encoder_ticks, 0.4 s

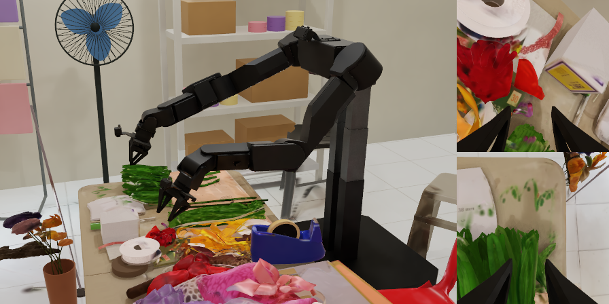R joints -65 9 67 -34 -66 -29 53, 687 -168 111, 42 -5 -91, -11 -99 1, 37. L joints 44 -3 -17 48 35 40 -43, 658 216 72, 59 9 -80, 51 -81 28, 47. Camera 985 1688 821, -32 -88 -34, -94 34 0
1313,2146,2806,1659,1298,1717,2653,37,2552,2010,1856,2597,2446,2508,1555,47

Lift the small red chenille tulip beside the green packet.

1313,2146,2806,1659,1298,1717,2653,38,2578,2021,1869,2517,2463,2479,1590,48
